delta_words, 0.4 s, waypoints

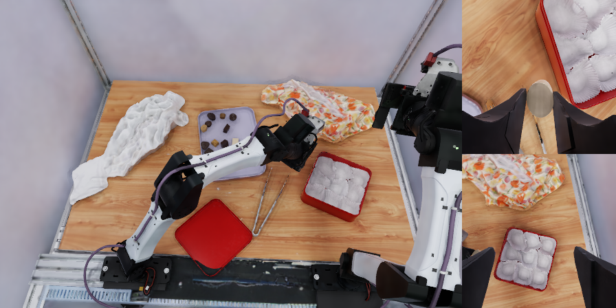R 385 577 450, 17 51 84, 98 0 -20, 86. L 206 848 485, 57 73 38, 68 -15 -72, 26. Camera 976, -1 86 52, 100 1 0

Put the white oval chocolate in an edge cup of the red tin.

R right 0 L right 118 down 24 near 75 tipnear 2 ccw 5 tipright 5 close 11
